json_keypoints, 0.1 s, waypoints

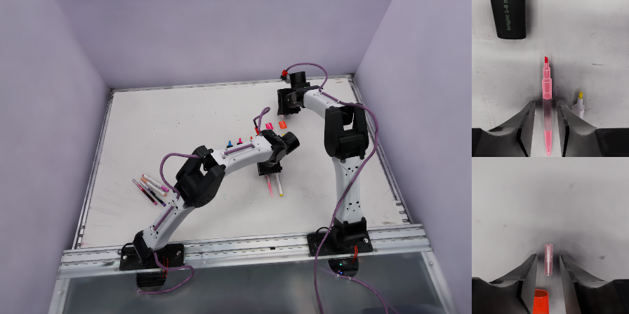R 550 -204 20, 56 20 -81, 14 -98 -15, 28. L 272 -99 16, 33 4 -94, 10 -99 -1, 25. Camera -137 27 889, 48 -2 -87, -7 -100 -2
{"right": {"points": [483.6, -228.3, 117.0, 546.8, -180.6, 23.7, 553.7, -227.4, 16.7]}, "left": {"points": [232.9, -103.7, 129.7, 274.7, -121.3, 16.3, 270.1, -76.6, 16.6]}}

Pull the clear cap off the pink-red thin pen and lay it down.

{"right": {"points": [484.6, -226.9, 148.0, 547.0, -179.4, 53.8, 553.5, -228.6, 46.6]}, "left": {"points": [233.8, -104.3, 159.9, 275.0, -122.2, 46.2, 269.9, -75.7, 46.7]}}
